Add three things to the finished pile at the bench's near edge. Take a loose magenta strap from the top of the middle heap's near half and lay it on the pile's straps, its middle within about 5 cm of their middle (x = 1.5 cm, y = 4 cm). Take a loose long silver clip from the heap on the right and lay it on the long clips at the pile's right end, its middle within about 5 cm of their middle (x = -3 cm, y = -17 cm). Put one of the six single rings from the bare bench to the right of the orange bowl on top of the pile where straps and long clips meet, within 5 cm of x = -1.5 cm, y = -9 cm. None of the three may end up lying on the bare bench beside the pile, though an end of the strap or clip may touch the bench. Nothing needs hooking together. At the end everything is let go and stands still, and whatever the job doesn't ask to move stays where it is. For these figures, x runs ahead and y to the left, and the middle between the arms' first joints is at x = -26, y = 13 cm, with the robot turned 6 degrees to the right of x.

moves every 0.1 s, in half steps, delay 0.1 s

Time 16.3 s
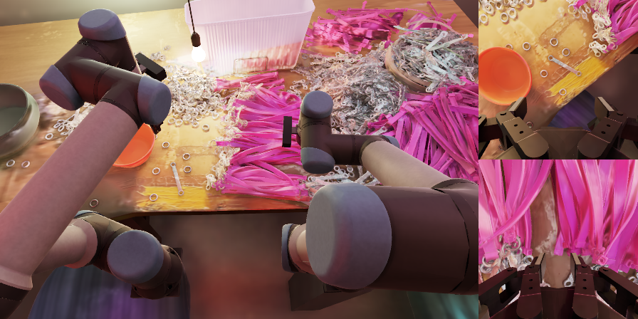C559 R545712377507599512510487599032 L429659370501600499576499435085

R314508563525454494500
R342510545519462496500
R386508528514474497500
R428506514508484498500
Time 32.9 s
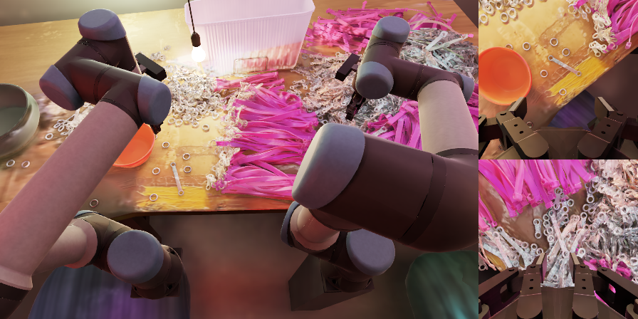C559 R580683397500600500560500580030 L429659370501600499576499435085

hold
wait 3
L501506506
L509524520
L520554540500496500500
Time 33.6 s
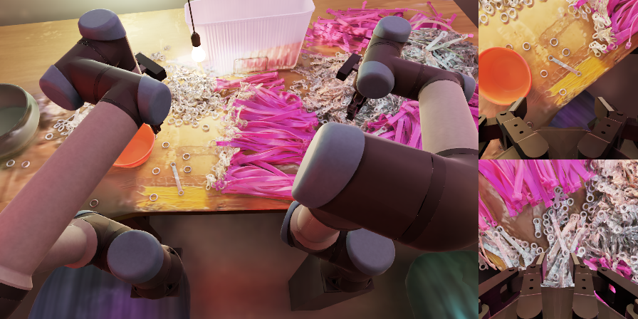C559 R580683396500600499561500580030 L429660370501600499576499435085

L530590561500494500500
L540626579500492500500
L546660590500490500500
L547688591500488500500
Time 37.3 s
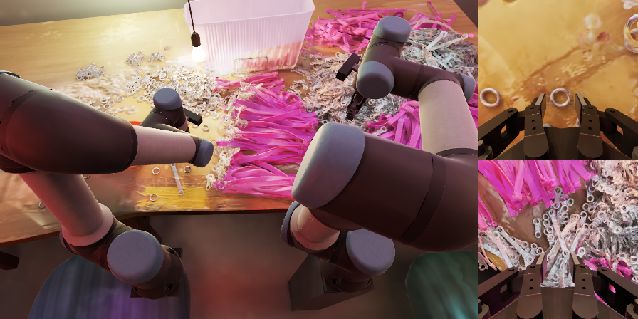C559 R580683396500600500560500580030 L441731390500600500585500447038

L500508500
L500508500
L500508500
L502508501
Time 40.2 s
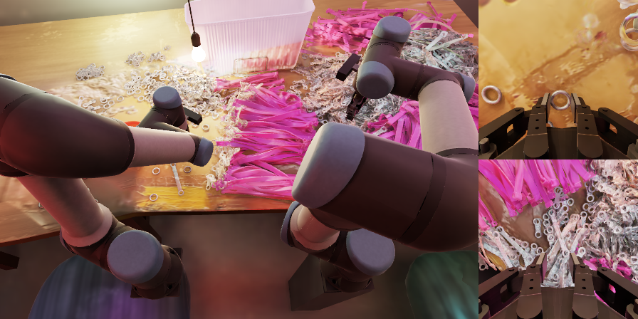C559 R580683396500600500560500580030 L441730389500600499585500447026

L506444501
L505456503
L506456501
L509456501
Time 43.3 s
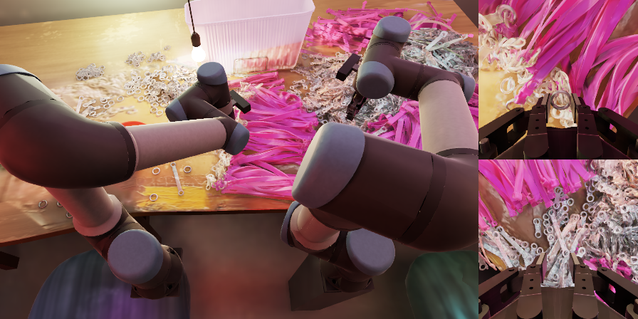C559 R580683396500600499560500580030 L487711387513599490556485419026

L719504417487560480490
L763504376484574473490
L697504399487558480490
L707506377485562479490
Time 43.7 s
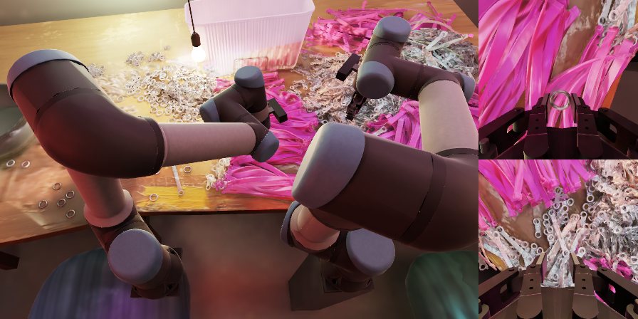C559 R580683396500600499560500580030 L516711377519596480530475408026

L671506388487552483490
L628506412490540486490
L582506440494526491490
L544506466496514495490
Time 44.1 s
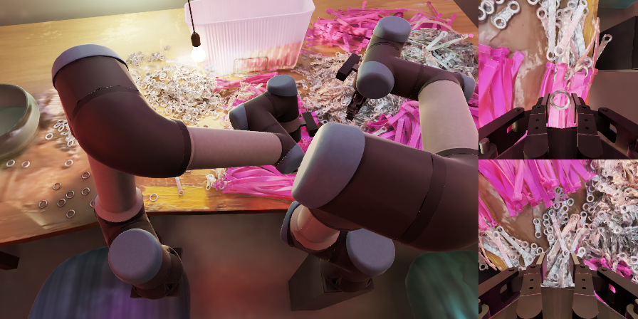C559 R580683396500600499560500580030 L535711365520594471509469405026

L522506483498508499490
L510506492
L505506496
L502506497
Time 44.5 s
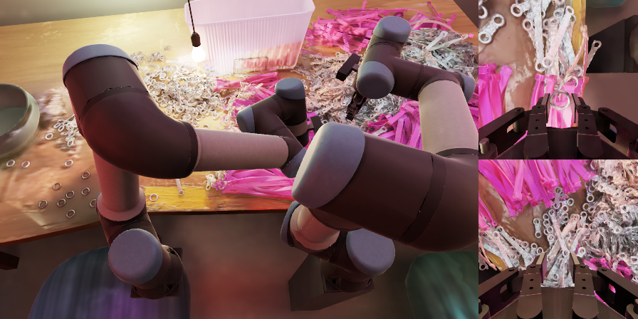C559 R580683396500600499560500580030 L541711361520593469502468405026

L501504498
hold
hold
L499510497
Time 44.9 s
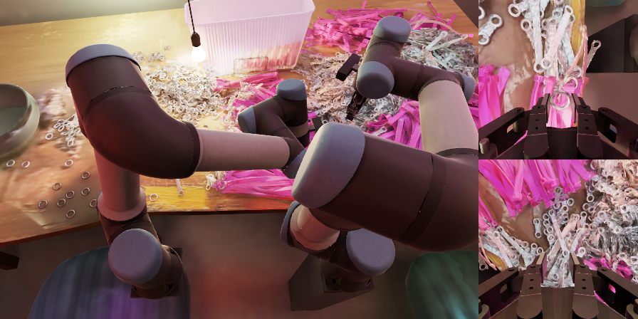C559 R580683396500600499560500580030 L541712360520593468501468405026

L503522495
L505532492
L506538487
L505530489
L505530489
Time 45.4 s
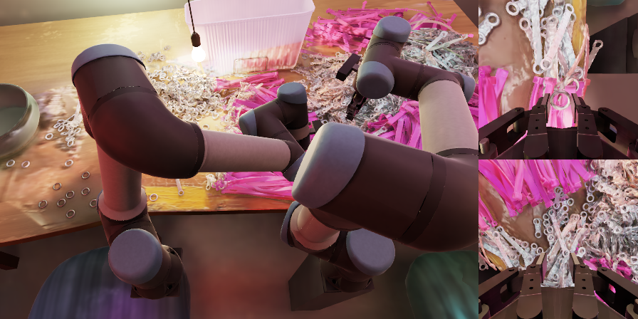C559 R580683396500600499560500580030 L542715360520593468501468405026

L504528490
L503526492
L501524494
L501520494
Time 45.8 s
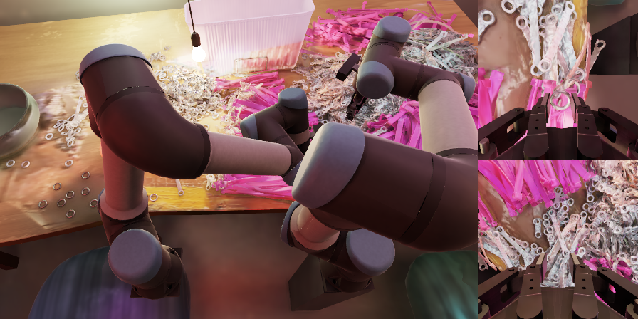C559 R580683396500600499560500580030 L543718358520593468501468405026

L500516496
L499512497
L499508497
L497506498
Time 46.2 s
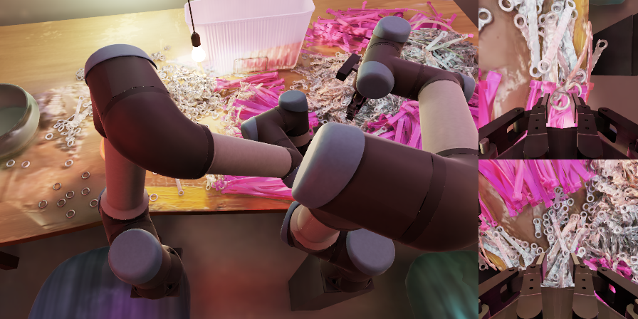C559 R580683396500600499560500580030 L543720358520593468501468405026

L497504498500498500514
L497502498500498500511
L498502499500498500511
L500500500500500500511
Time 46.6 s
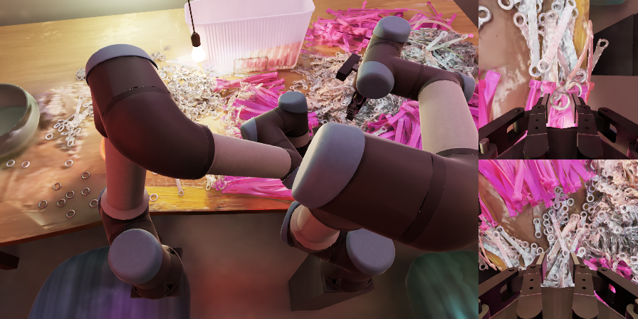C559 R580683396500600499560500580030 L543720358520593469502467405029

L500498500500500500506
hold
hold
hold
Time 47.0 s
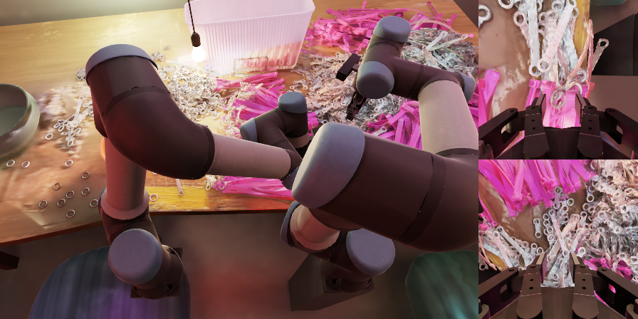C559 R580683396500600499560500580030 L543721357520593468502467405038

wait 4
L499486506
L496476510
L494466513
L492460516
L490456515
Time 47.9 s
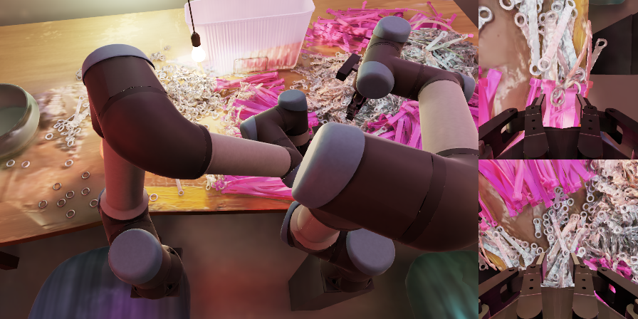C559 R580683396500600499560500580030 L542718358520593468502467405038

L492464514
L494474510
L496484507
L498492503
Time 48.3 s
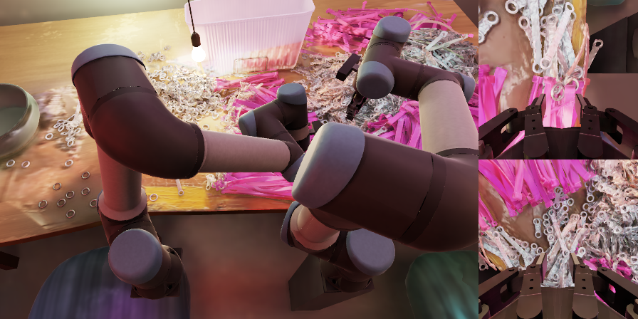C559 R580683396500600499560500580030 L541714360520593468502467405038

L499496502
hold
hold
hold
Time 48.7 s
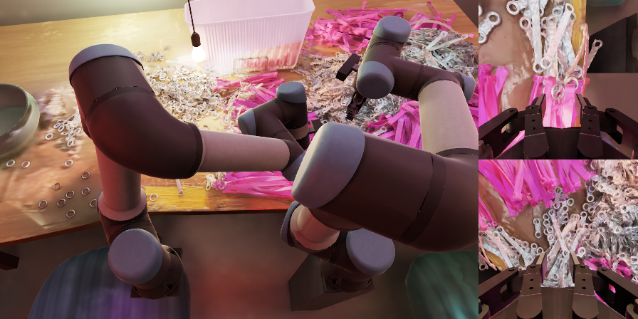C559 R580683396500600499560500580030 L541713360520593468502467405038

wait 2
L484488507505500503500
L443456523519500512500
L384416543537500523500
L328380558552500534500
L297364562558500539500
L334392547546500531500
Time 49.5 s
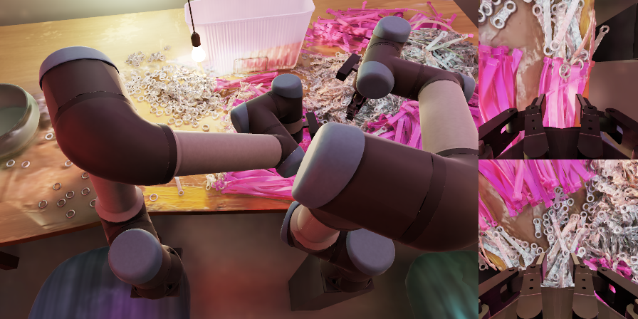C559 R580683396500600499560500580030 L530705364513597481504480402038

L360414535538500526500
L409446521523500517500
L443470512514500511500
L469486504507500507500
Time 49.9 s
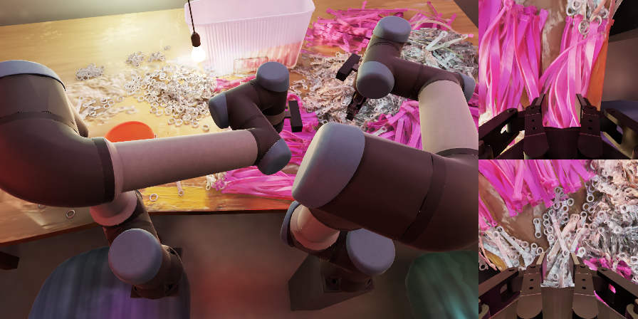C559 R580683396500600499560500580030 L514693369502600497506497400038

L483496501
L491500499
L494502499
L497504498
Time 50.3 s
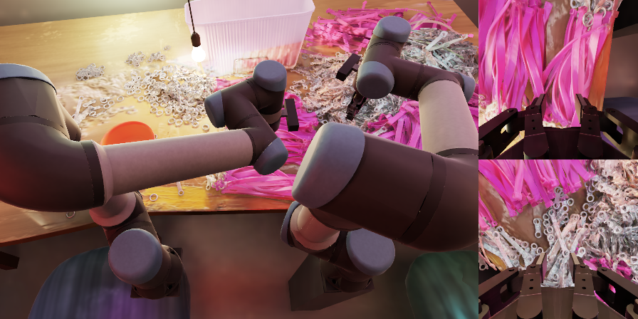C559 R580683396500600499560500580030 L510691370500600500506500400038

hold
hold
hold
hold
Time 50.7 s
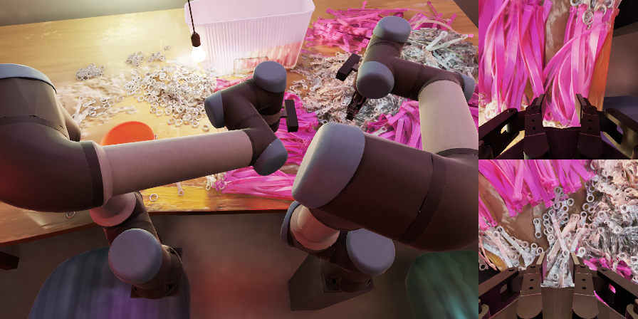C559 R580683396500600499560500580030 L510691370499600500506500400038

hold
hold
hold
hold
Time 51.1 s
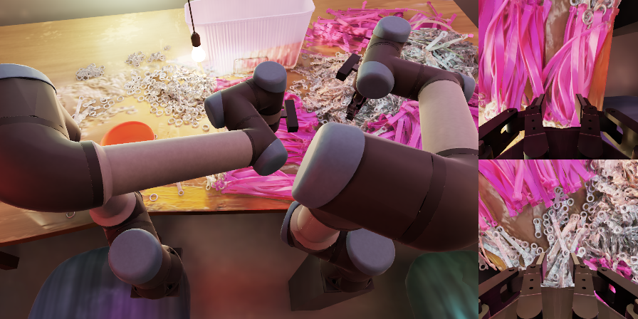C559 R580683396500600499560500580030 L510692370499600500506500400038

hold
hold
hold
hold
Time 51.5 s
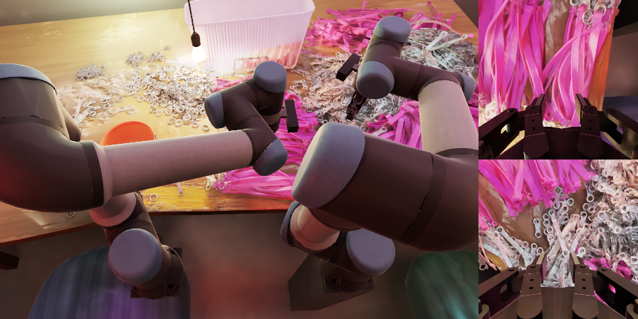C559 R580683396500600499560500580030 L510692370499600500506500400038

hold
hold
hold
hold
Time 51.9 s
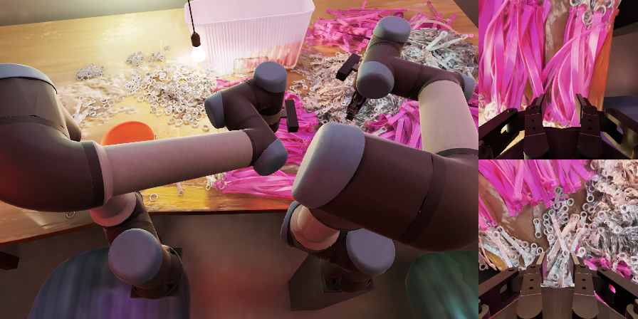C559 R580683396500600499560500580030 L510692370499600500506500400038

done
